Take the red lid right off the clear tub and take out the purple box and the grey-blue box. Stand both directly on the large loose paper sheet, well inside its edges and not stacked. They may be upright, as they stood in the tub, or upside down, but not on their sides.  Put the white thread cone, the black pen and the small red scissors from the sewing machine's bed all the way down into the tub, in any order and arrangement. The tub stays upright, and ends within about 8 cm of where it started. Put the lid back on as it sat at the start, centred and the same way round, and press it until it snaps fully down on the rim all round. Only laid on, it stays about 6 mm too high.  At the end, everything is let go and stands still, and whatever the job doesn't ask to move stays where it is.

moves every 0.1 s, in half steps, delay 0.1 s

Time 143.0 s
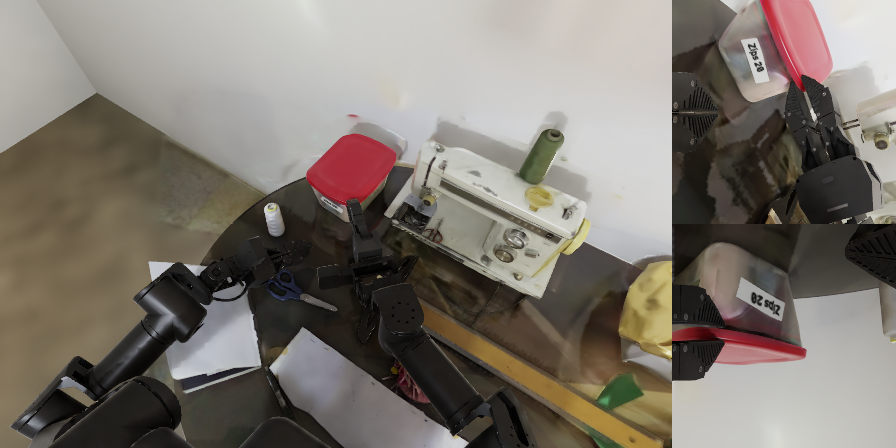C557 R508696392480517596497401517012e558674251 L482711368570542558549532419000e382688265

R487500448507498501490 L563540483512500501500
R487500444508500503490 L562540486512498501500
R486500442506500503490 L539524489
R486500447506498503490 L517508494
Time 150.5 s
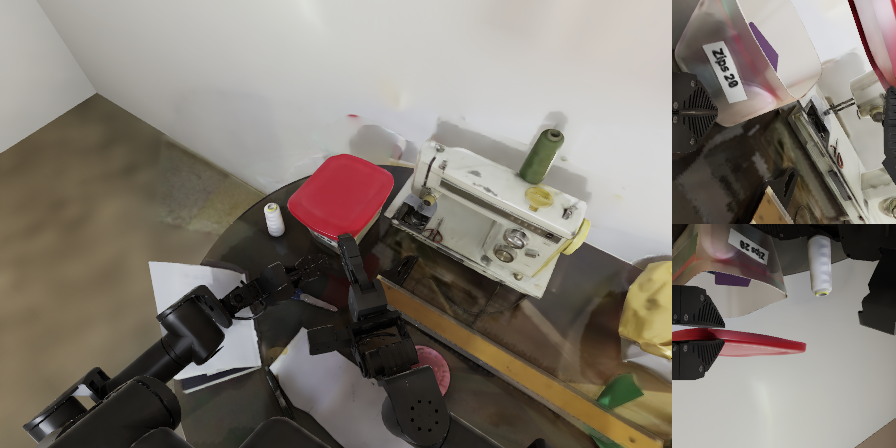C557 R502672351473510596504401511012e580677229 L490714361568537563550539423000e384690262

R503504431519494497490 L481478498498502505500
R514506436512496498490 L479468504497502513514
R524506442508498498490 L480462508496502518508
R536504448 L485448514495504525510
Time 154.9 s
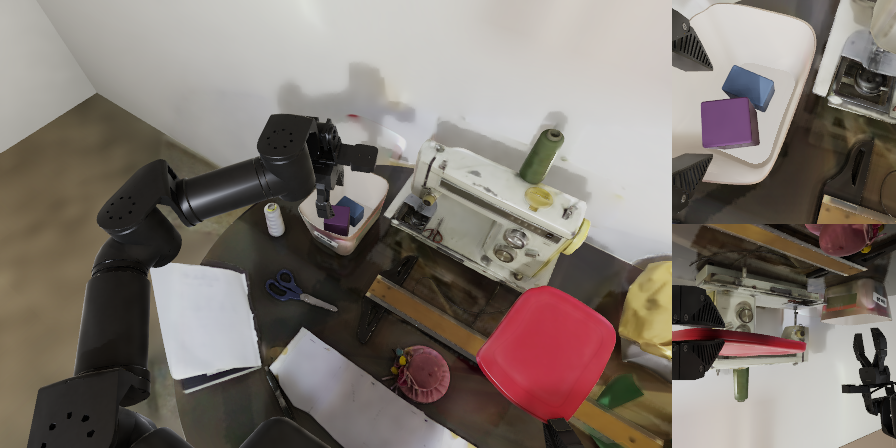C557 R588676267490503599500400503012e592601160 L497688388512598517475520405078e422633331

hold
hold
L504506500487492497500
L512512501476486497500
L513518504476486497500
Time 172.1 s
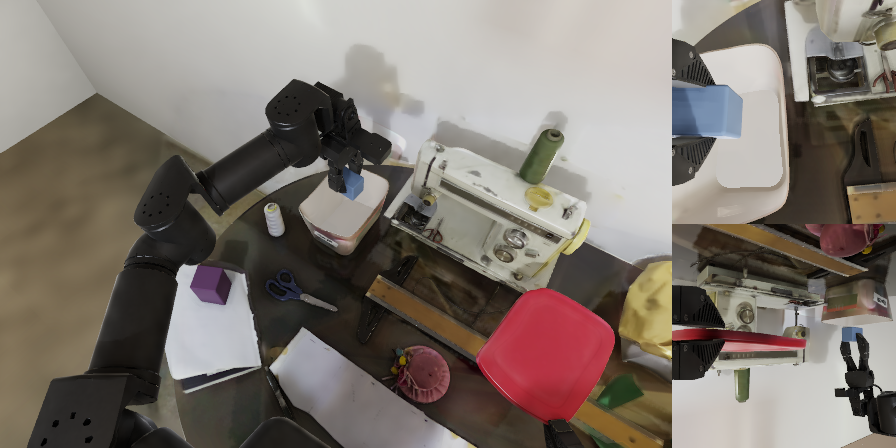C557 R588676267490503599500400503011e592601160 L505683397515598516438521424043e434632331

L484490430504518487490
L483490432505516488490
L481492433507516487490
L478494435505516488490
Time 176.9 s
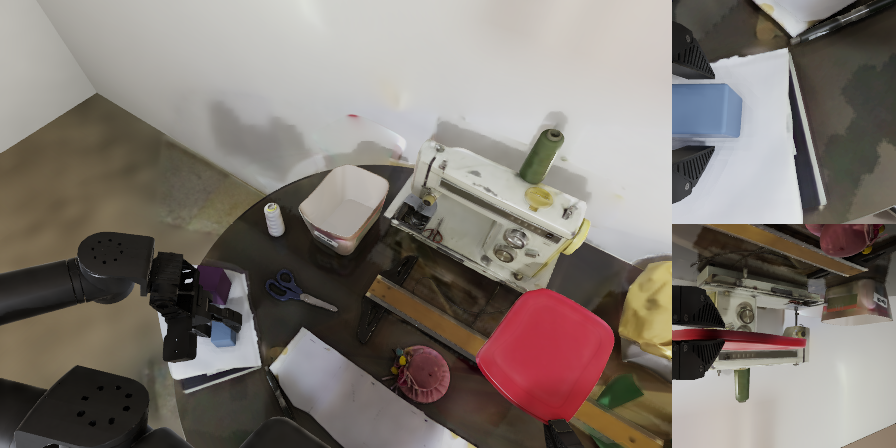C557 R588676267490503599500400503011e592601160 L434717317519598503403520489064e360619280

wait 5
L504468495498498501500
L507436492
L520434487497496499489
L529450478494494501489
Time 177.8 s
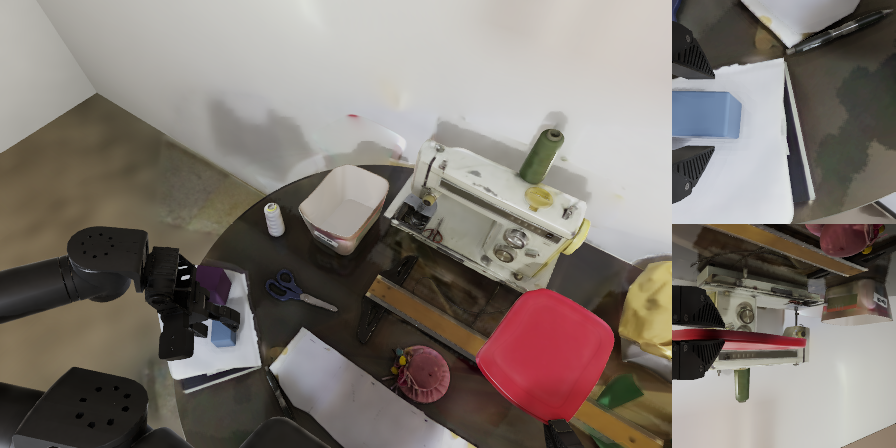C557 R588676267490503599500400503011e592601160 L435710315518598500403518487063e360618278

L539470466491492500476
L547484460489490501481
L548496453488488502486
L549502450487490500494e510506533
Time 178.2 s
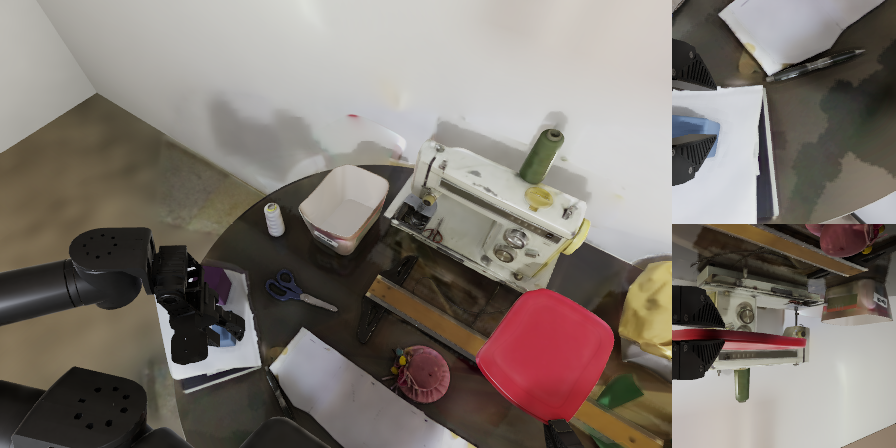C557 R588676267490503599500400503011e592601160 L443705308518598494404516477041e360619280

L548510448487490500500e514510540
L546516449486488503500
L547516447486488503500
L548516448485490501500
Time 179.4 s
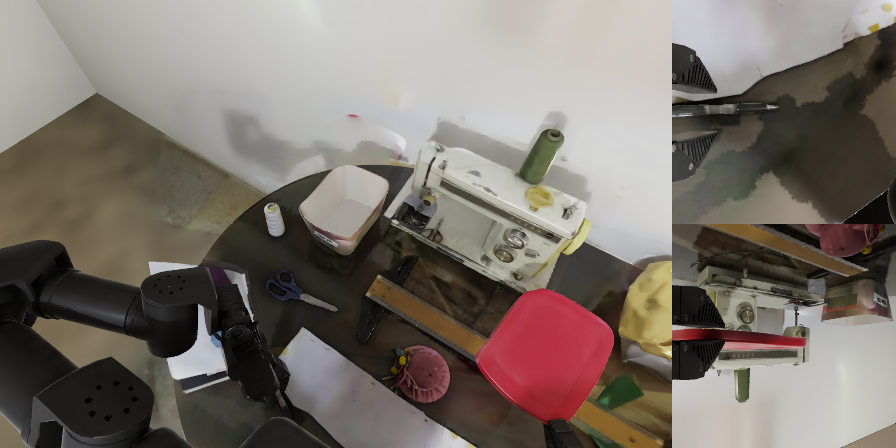C557 R588676267490503599500400503011e592601160 L466713284518595474412504453037e372636303

L514506484494496501500
L514506484496496500500
L511504486
L511502486496498500500
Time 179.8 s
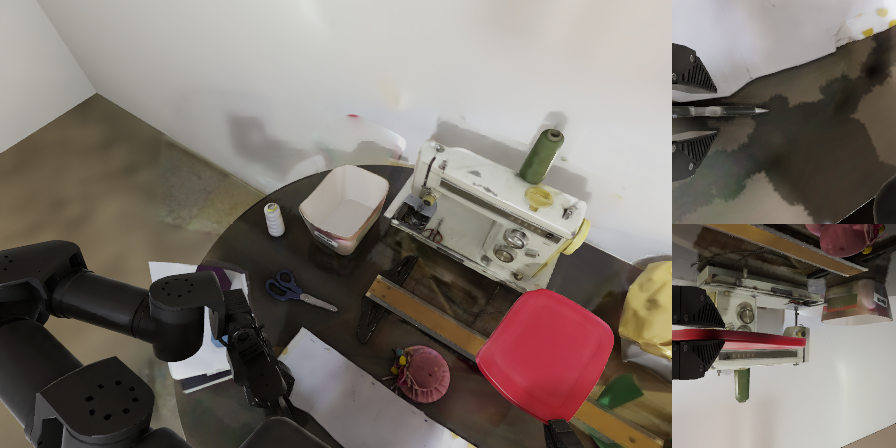C557 R588676267490503599500400503011e592601160 L468714281519594472413502450037e374639305

L510502488
L508504489496498502500
L510504488
L508502489497498499500
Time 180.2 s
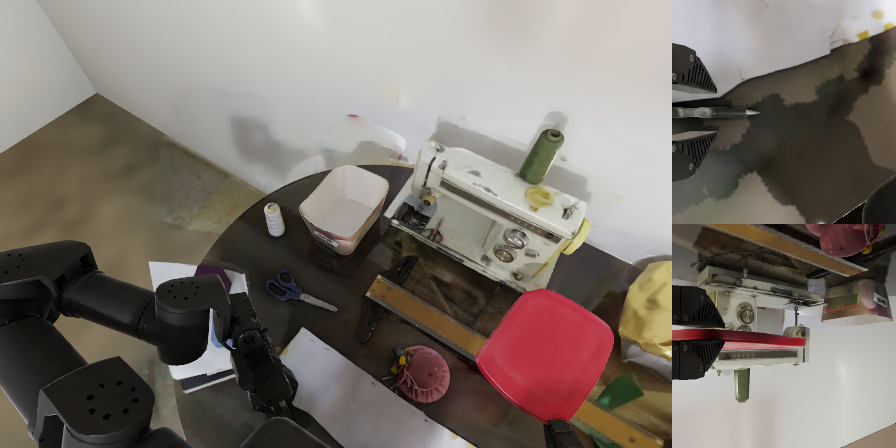C557 R588676267490503599500400503011e592601160 L470715279519594471414501449037e376642307

L503500494
hold
hold
hold
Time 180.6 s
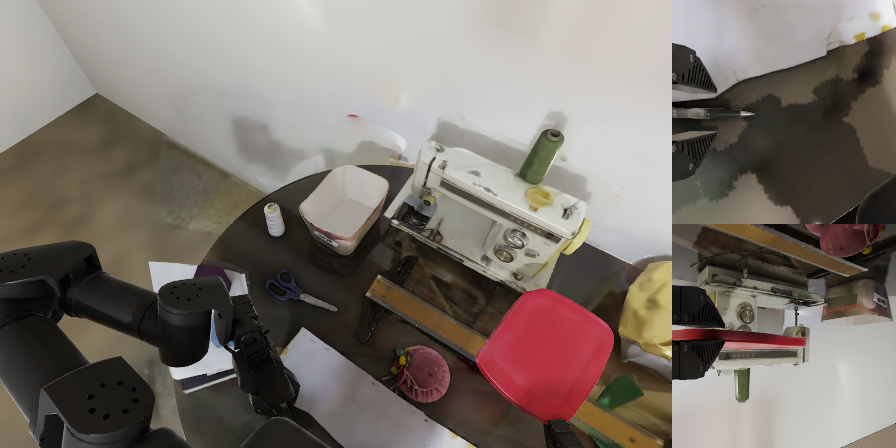C557 R588676267490503599500400503011e592601160 L471715278519593470414501448037e377643308

L499504498
L499510498
L499512498
L499512498498500501494
L499512498500500500494
L500512500500500500495
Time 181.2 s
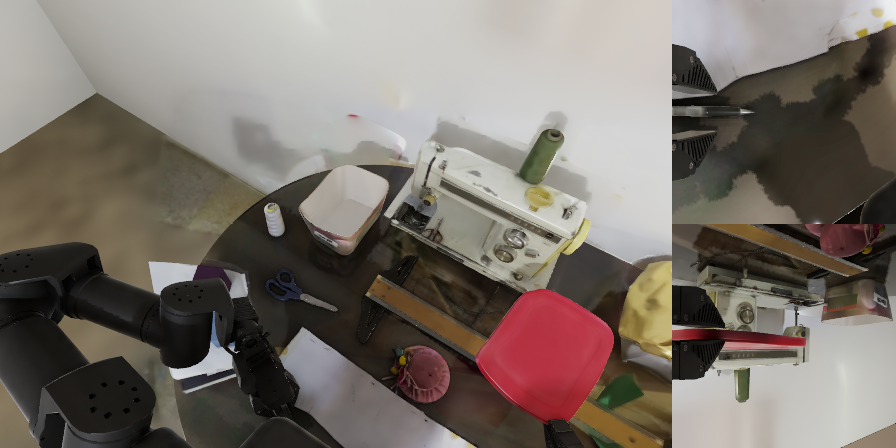C557 R588676267490503599500400503011e592601160 L471717278519593470414501448035e377643308

L501512497500500500495
L501514497
L499514498
L499514498
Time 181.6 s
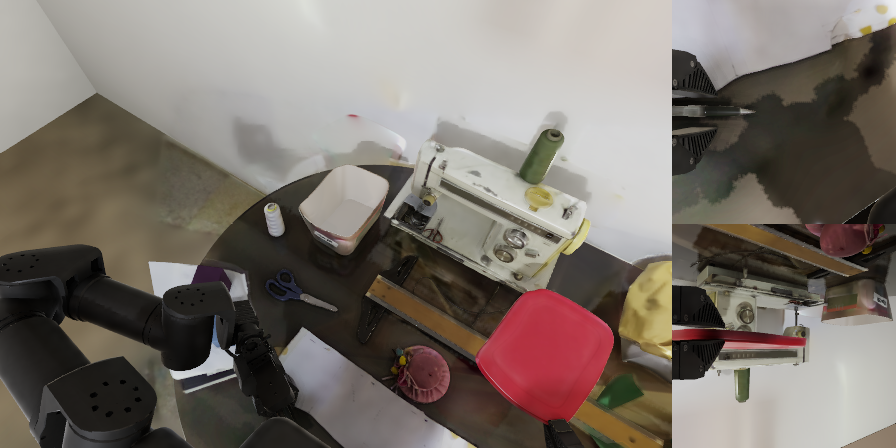C557 R588676267490503599500400503011e592601160 L471719277519593470414501448030e377644308

L499514498
L499512498
L500512500
L502514499
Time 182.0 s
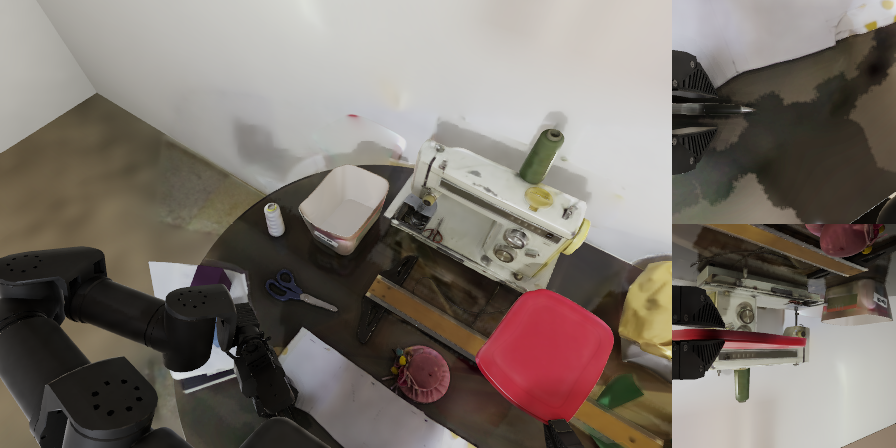C557 R588676267490503599500400503011e592601160 L470722277519593470414501448029e377645307

L502510499
L500508500
L501510502
L500512500
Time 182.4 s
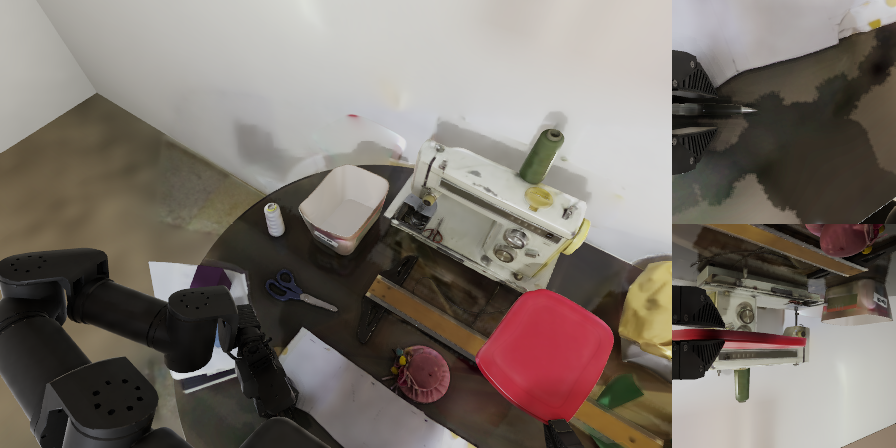C557 R588676267490503599500400503011e592601160 L470724277519593470414501448029e377646307

L502510499
L500500500
hold
hold
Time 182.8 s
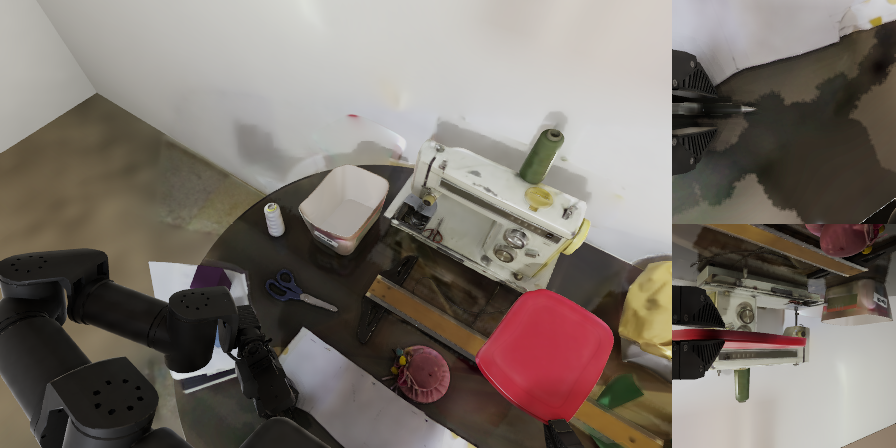C557 R588676267490503599500400503011e592601160 L470724277519593470414501449029e377646307

hold
L503500501500500500490
L500500500
L500500500500500500504
L500500500500500500507
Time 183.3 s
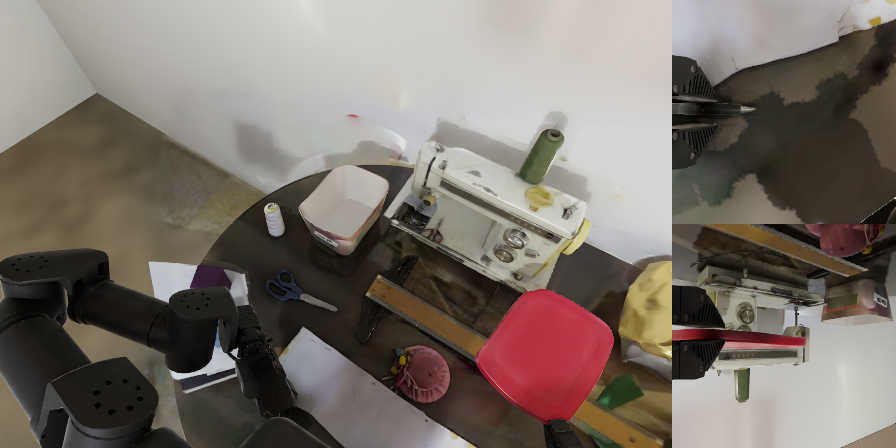C557 R588676267490503599500400503011e592601160 L470724277519593470414501449023e377646307

L500500500500500500506
hold
hold
hold
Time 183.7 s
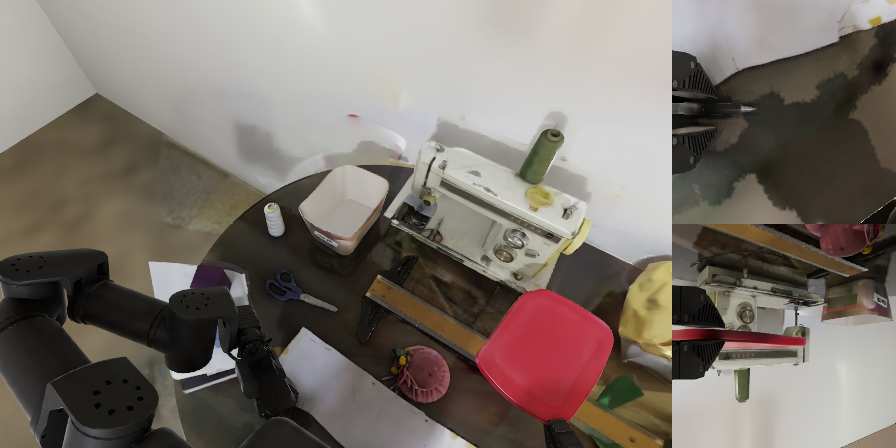C557 R588676267490503599500400503011e592601160 L470724277519593470414501449028e377646307

L500498500498498501491
L500496500498496501491
L502498504501498502474
L500498500500500500478
L502498499500500500487
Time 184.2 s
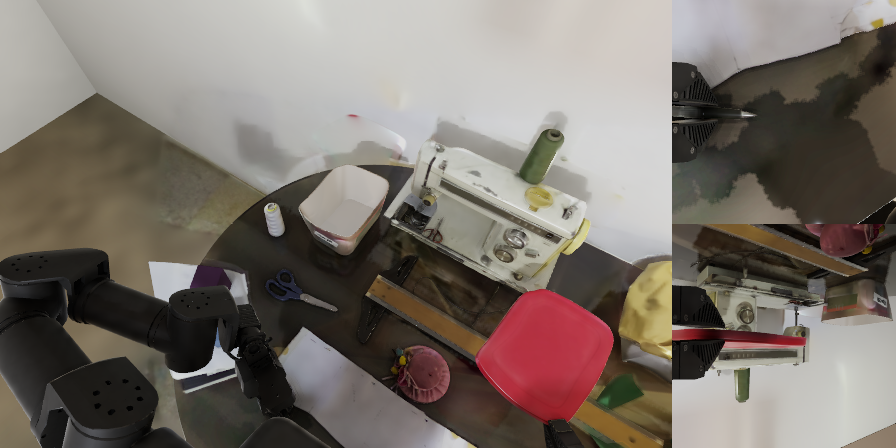C557 R588676267490503599500400503011e592601160 L470724277519593470415500448013e378646308

L500500500500498500490
L502500499500500500490
L499500498500500500489
L500484500
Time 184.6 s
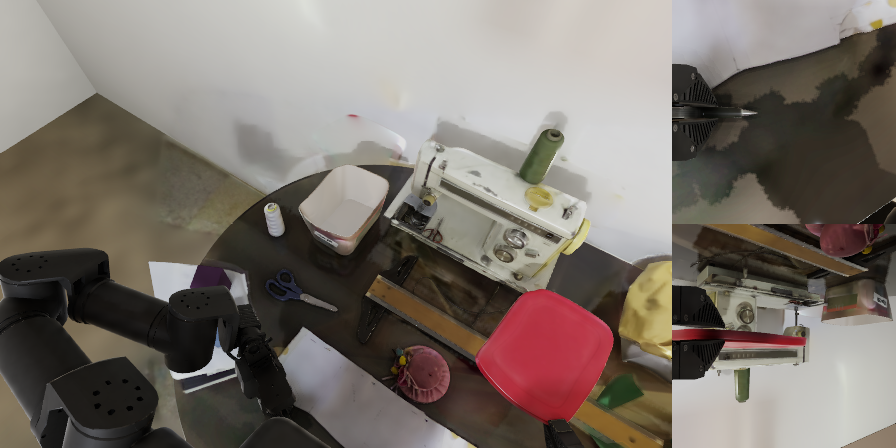C557 R588676267490503599500400503011e592601160 L470724277519593470415500447012e378646308

L500468500
L502446504
L502432504
L504456507
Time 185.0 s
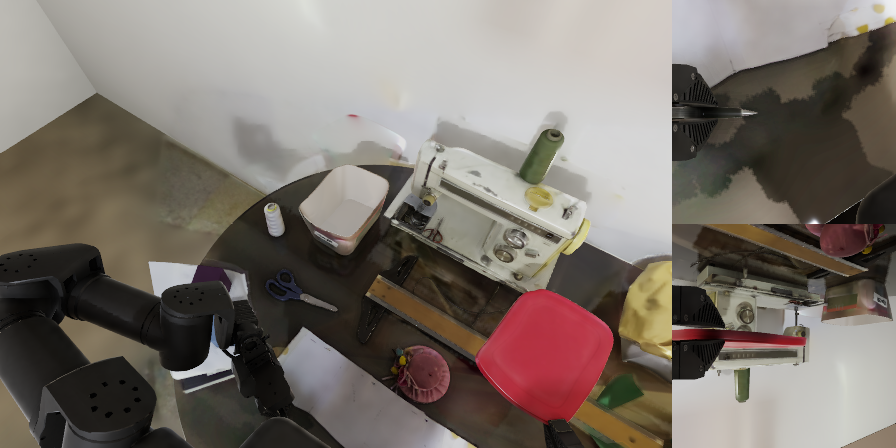C557 R588676267490503599500400503011e592601160 L470716276518593468415499447012e377644308

L504486507
hold
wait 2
L508486525495486496490
L518472547493474490490
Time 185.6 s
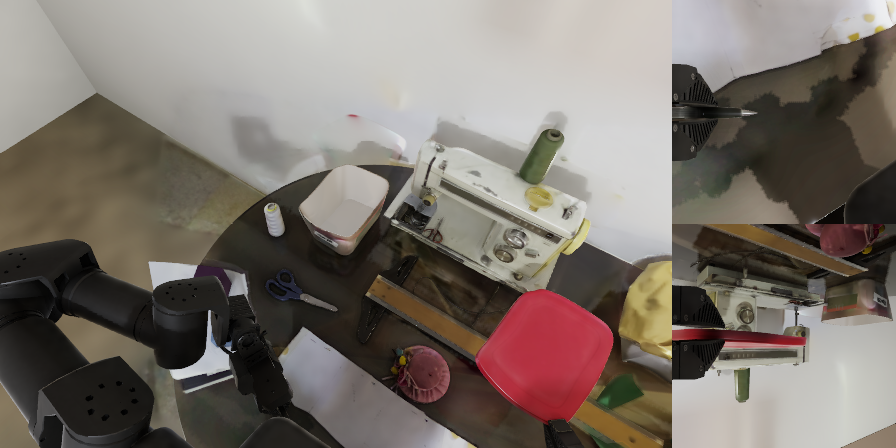C557 R588676267490503599500400503011e592601160 L471711277520593469416500446012e376641307

L523466571498468488490
L523466567498468488490
L522466565496468488490
L522464565496468488490
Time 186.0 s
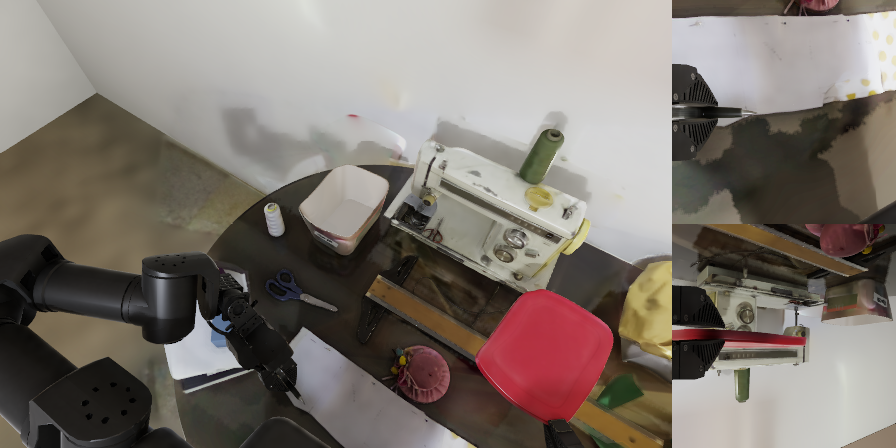C557 R588676267490503599500400503011e592601160 L475705288534589470430503429012e371634302

L521466568496468488490
L520470566497470490490
L521476568498470492490
L522478569498470496490
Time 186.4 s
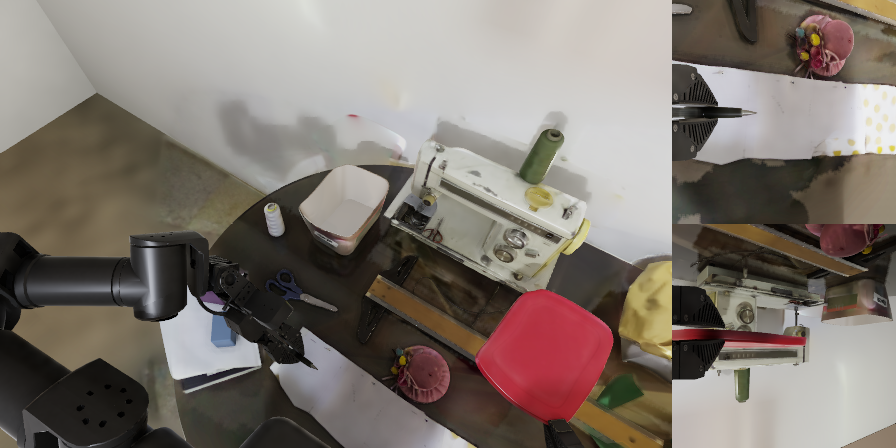C557 R588676267490503599500400503011e592601160 L479698301547585476448505415012e369630300

L522482569499470498490
L525484570501472497490
L522486569499472498490
L522486569498472501490
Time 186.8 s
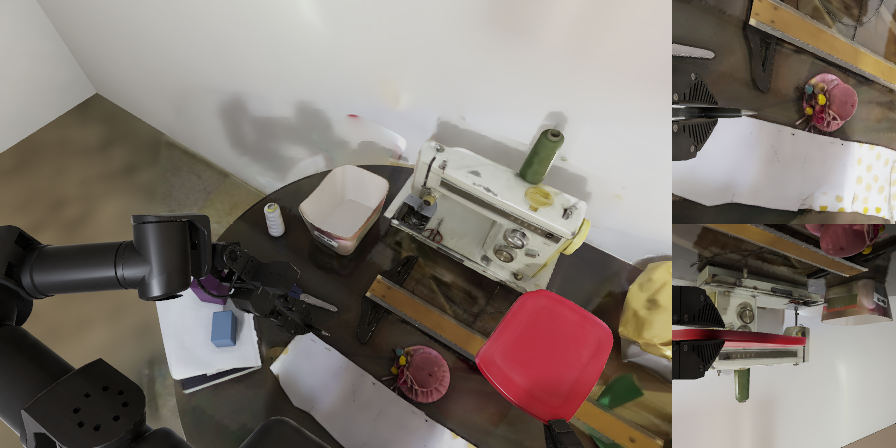C557 R588676267490503599500400503011e592601160 L484695314552584485467504406012e371632303

L525486570500472500490
L527484569499472498490
L522486569497472499490
L522486569500472500490
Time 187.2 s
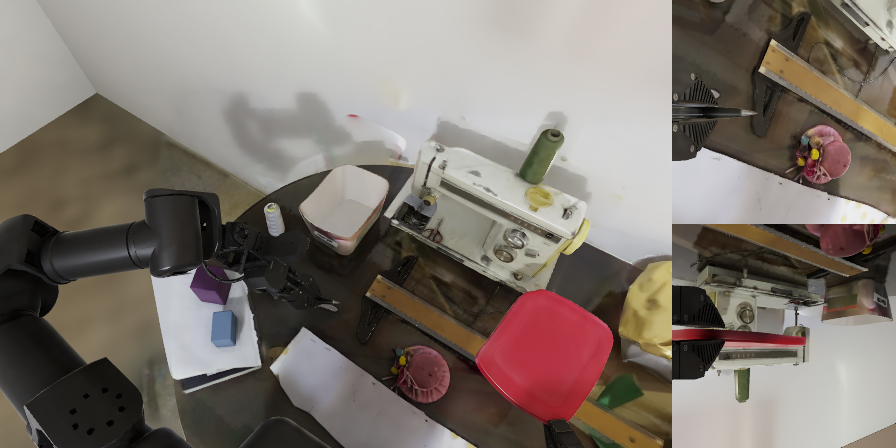C557 R588676267490503599500400503011e592601160 L488693328554584495487502401012e377635309

L524484569500472500490e539532532
L524484569499472498490e542534533
L524486569496470497490
L521488568497470499490
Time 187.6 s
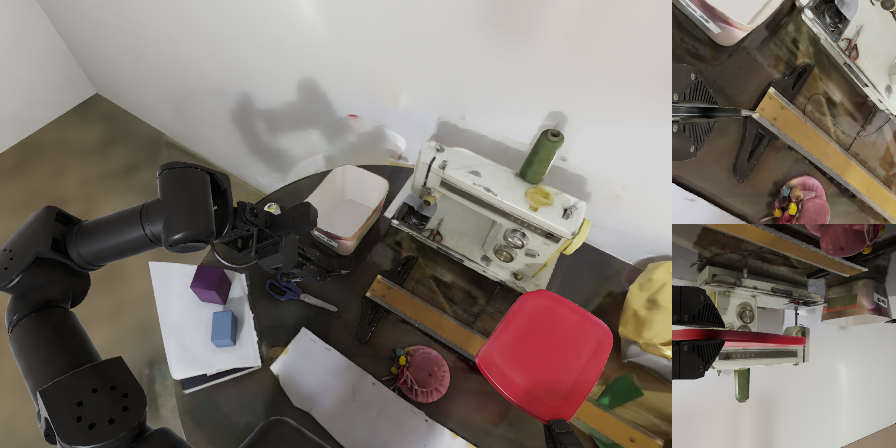C557 R588676267490503599500400503011e592601160 L493690342554584506508502400012e385640315

L524486569497472499490
L524484569497472499490
L522484569497472499490
L522486569497472499490e539486523
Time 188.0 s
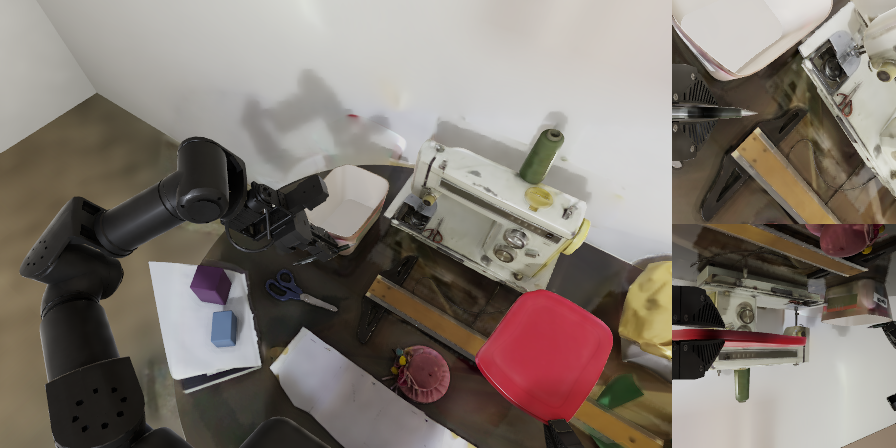C557 R588676267490503599500400503011e592601160 L498688355551584515529500404012e394644321

L521488568497470499490e536478522
L520490569498470501490
L521496568496472505490
L521500568494470505490
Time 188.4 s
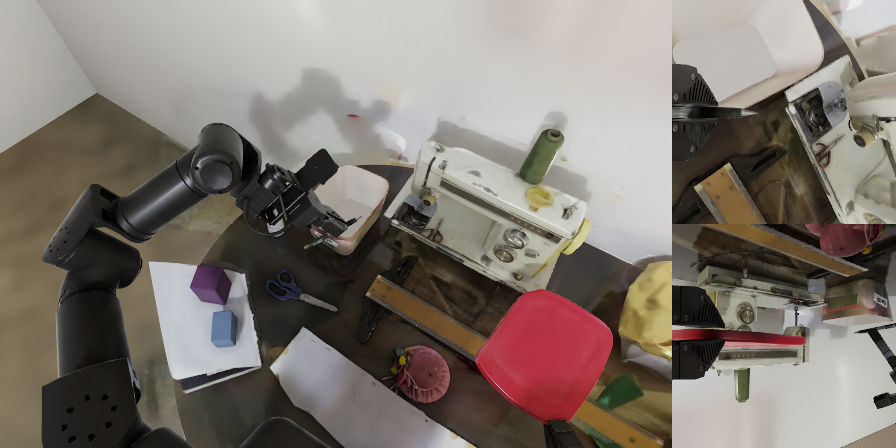C557 R588676267490503599500400503011e592601160 L502685369547585524548499412012e403641325

L520506566493470508490
L519512567492470511490e562470520
L520516566490470512490e570464518
L515518569491470514490
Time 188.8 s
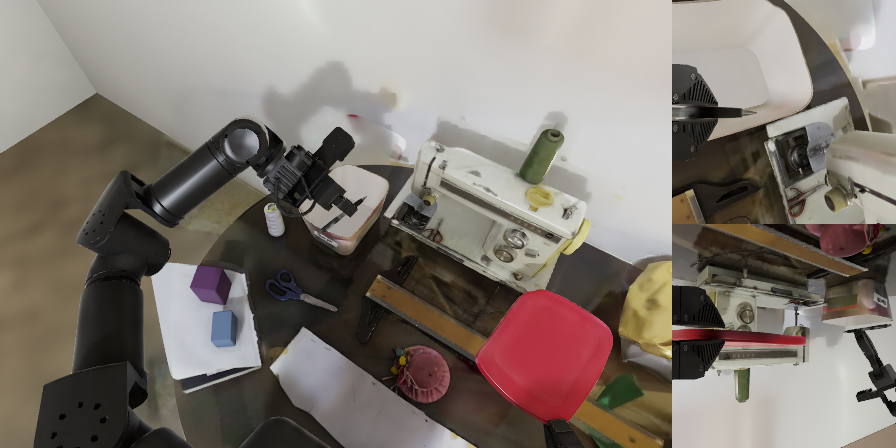C557 R588676267490503599500400503011e592601160 L507686382536589528566497425012e416638330

L517522563490472512490
L515524560490472512490
L509534547494478510490
L504544534495484507490
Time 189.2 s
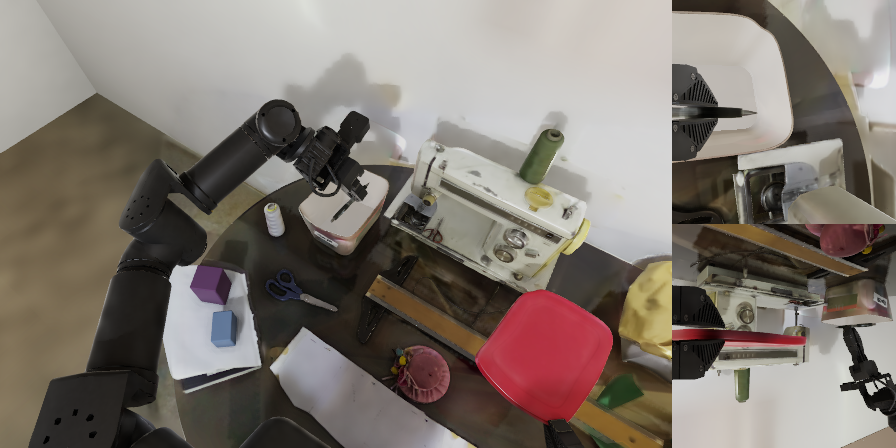C557 R588676267490503599500400503011e592601160 L511690394524593528579499438012e433633331

L500560518496490505490
L499566507
L496576500
L496576497
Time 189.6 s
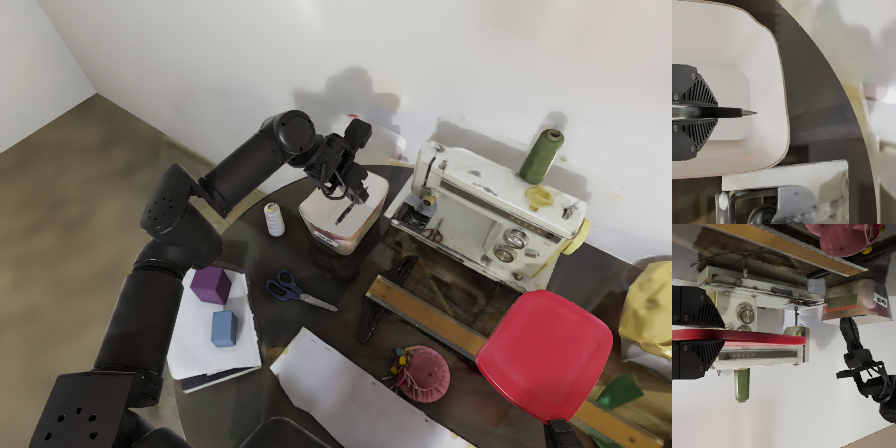C557 R588676267490503599500400503011e592601160 L512701398520594528582499443012e439635331

L496572497
L496562497
L496544497
L497536499
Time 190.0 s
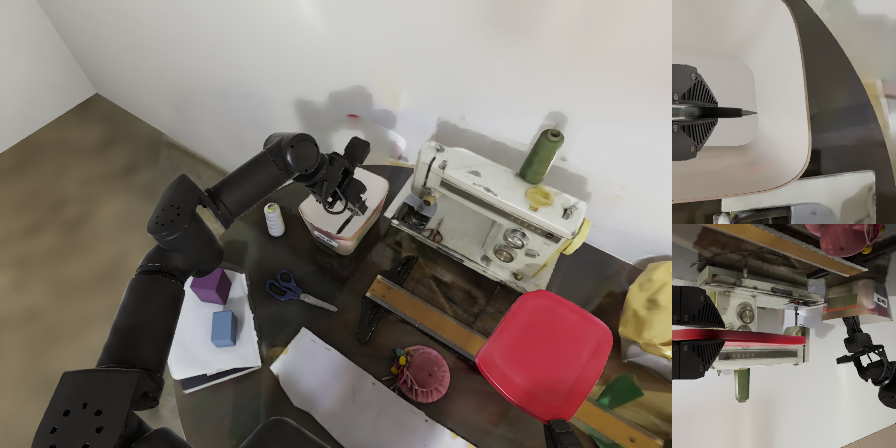C557 R588676267490503599500400503011e592601160 L511713398520594528582499443012e438641331

L497532499
L496532497
L499526498
L497520499
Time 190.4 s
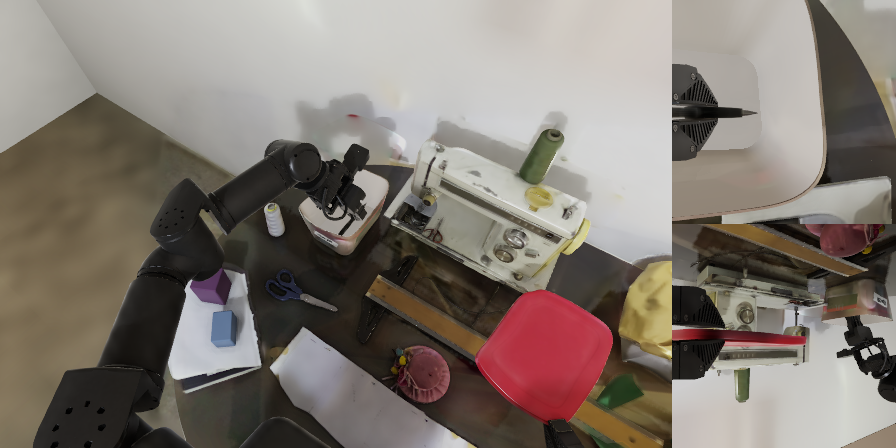C557 R588676267490503599500400503011e592601160 L511719398520594528582499443012e438643330

L499518498
L497520499
L497520499
L499520498
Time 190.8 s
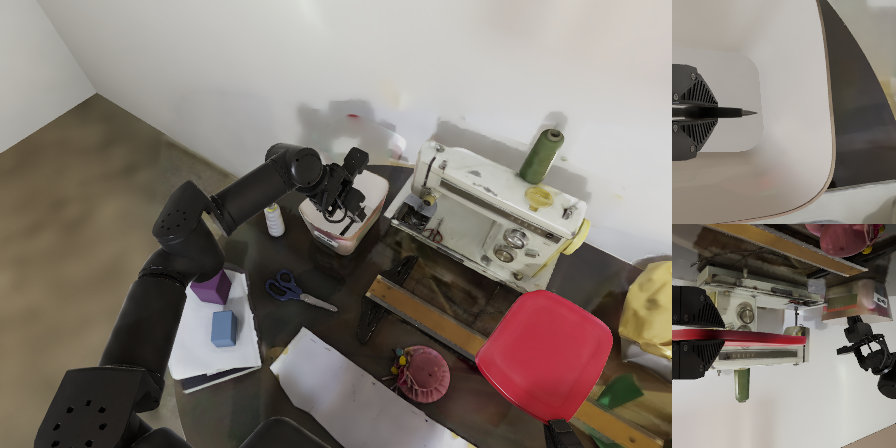C557 R588676267490503599500400503011e592601160 L511721398520594528582499443012e438644330

L499514498
L499510498501500502518
L498506501501500502518
L497504499501500502515
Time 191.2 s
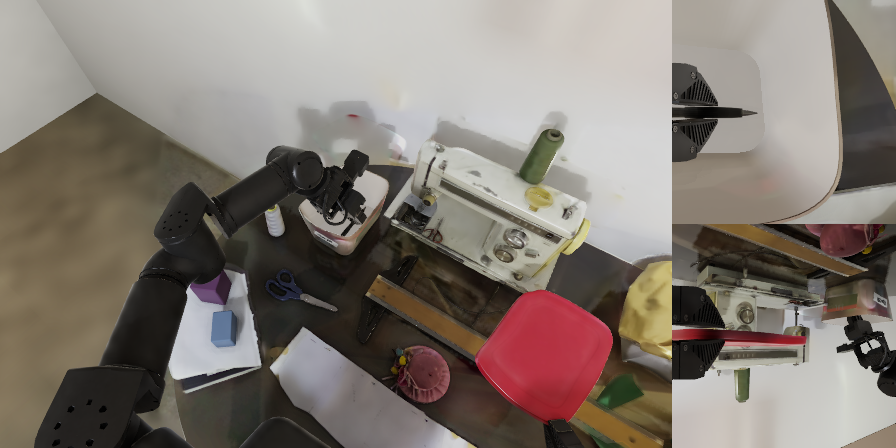C557 R588676267490503599500400503011e592601160 L511723398520594528582500443018e438645330

L497504499501500502506
L499504498
hold
hold
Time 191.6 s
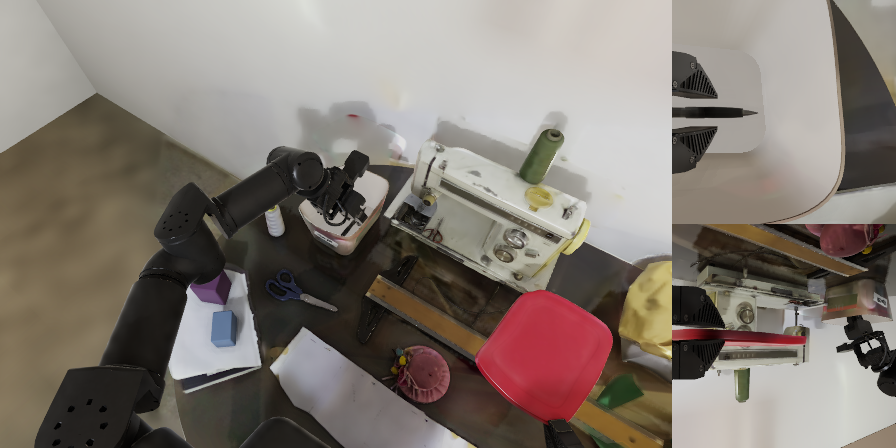C557 R588676267490503599500400503011e592601160 L511723398519594528582500443028e438644330

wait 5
L498456496
L497412495
L503380501
L502380499
L506396495
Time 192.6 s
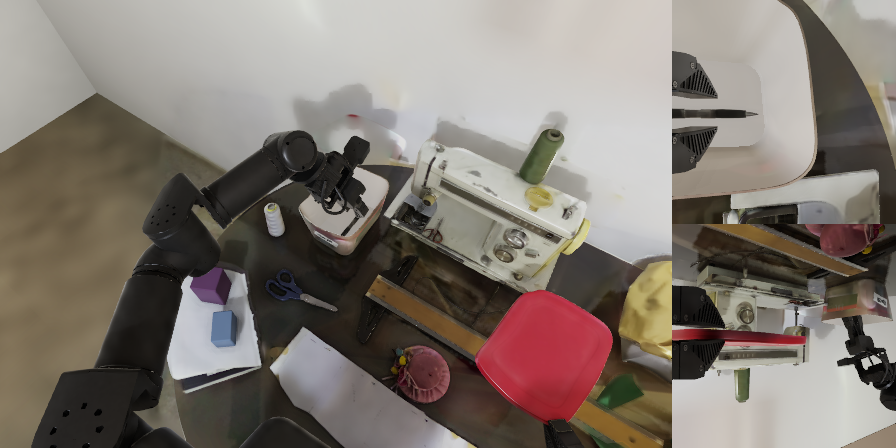C557 R588676267490503599500400503011e592601160 L510707396518594528582501443028e437639331

L512410494
L527434486503498496510
L540450482506498495510
L552478473506500495517
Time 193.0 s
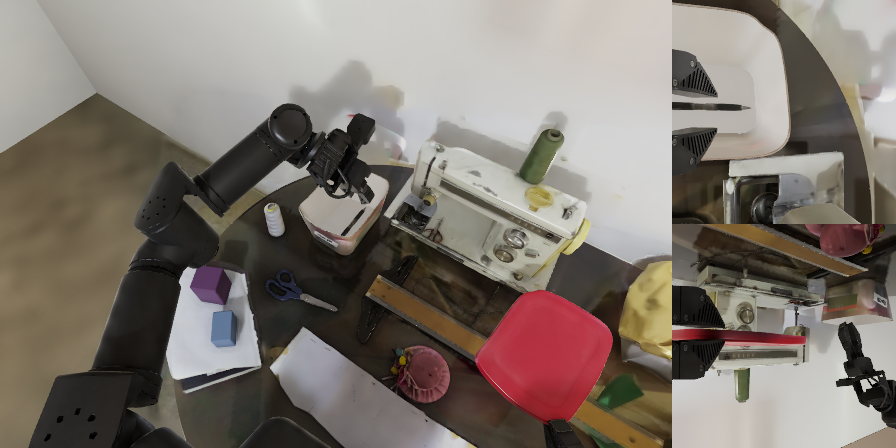C557 R588676267490503599500400503011e592601160 L513691394519594530583501444032e437634331

L556494469506500495512
L562502463506500495517
L565502464506500495513
L565506464506500495517
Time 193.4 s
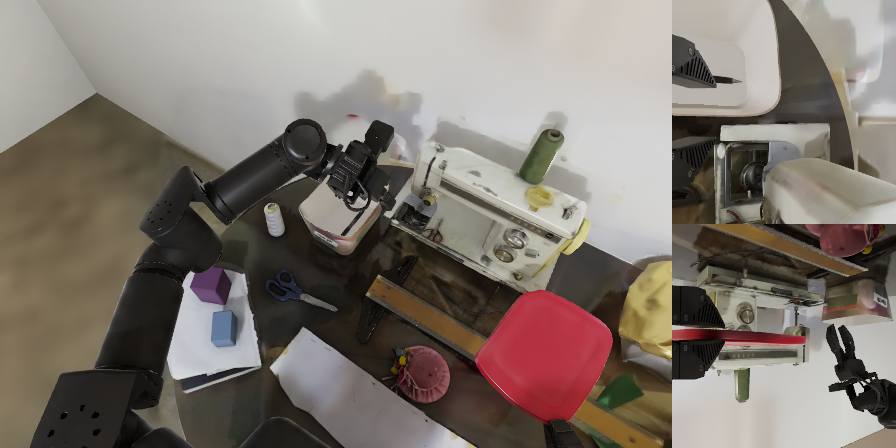C557 R588676267490503599500400503011e592601160 L524690389522591535584501446050e438638331

L563508465506500495512
L559512465506500495507
L560516467506498495500
L558522468506498495500
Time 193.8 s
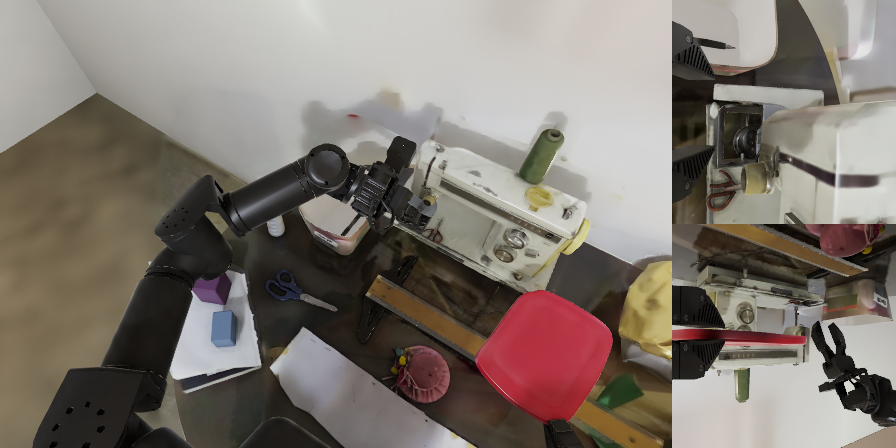C557 R588676267490503599500400503011e592601160 L536692382524589540585501447063e442642330

L559524465506500495500
L534516478
L530516480504500498500
L533514485505498497500
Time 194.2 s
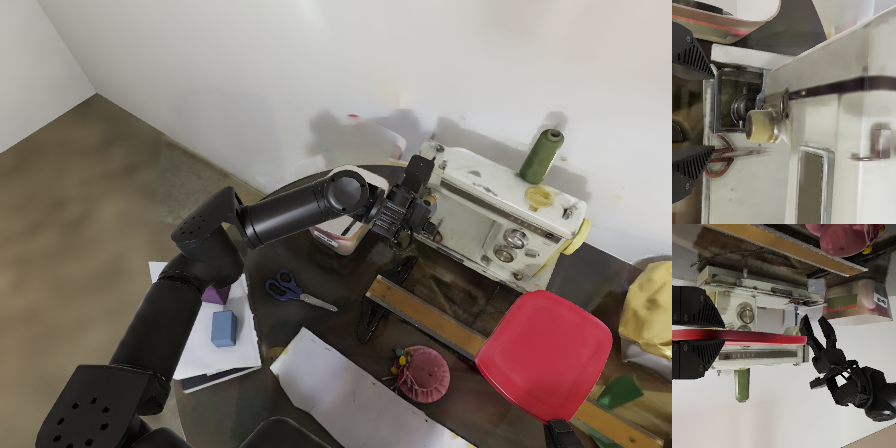C557 R588676267490503599500400503011e592601160 L545696378526586544585500448063e446647328

L536518475
L519510485502500499500
L516508492
L518508491504500498500
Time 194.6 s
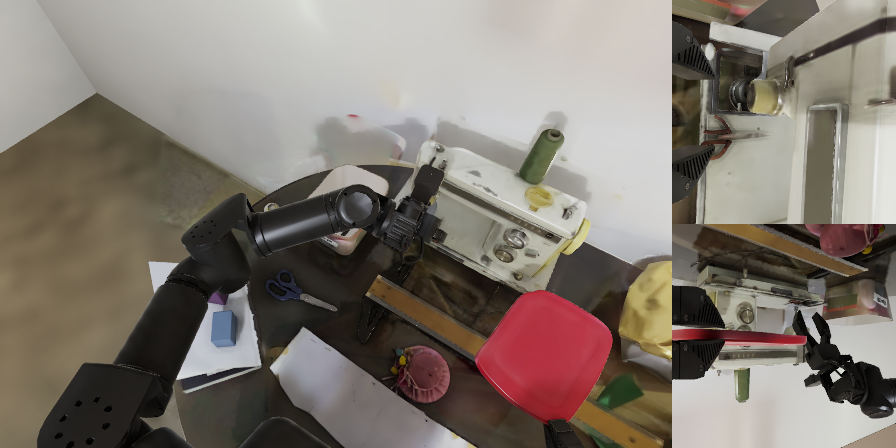C557 R588676267490503599500400503011e592601160 L551699375527585546586500449063e449649327

L520508490
L515508490
L513506491501500497500
L511506495
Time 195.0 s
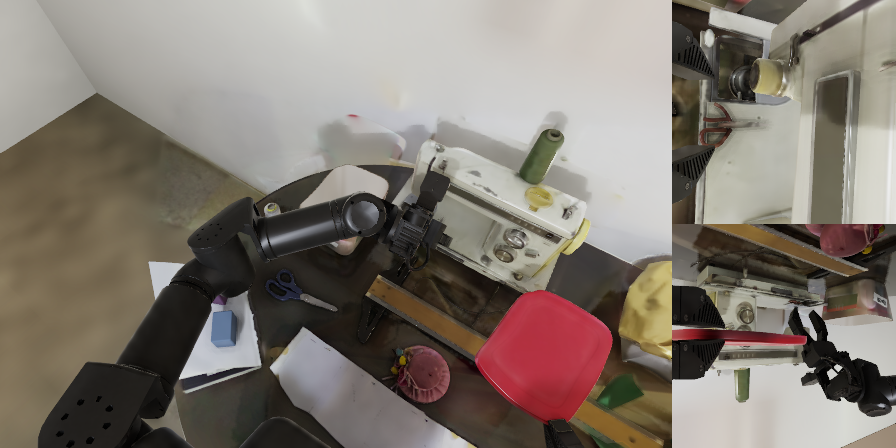C557 R588676267490503599500400503011e592601160 L554700373528584547586500449063e451650326

L513506491
L514504493
L509504495
L504502498
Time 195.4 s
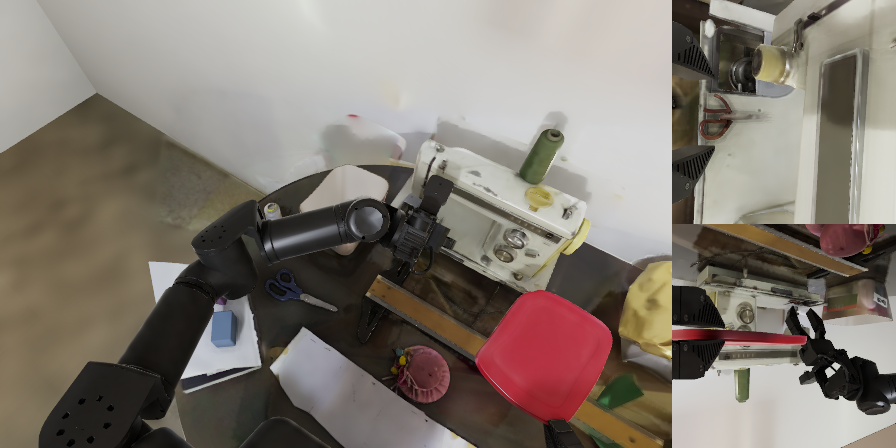C557 R588676267490503599500400503011e592601160 L556701372528583547586500449063e452651326

hold
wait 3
L505502504
L506504508
L506502508
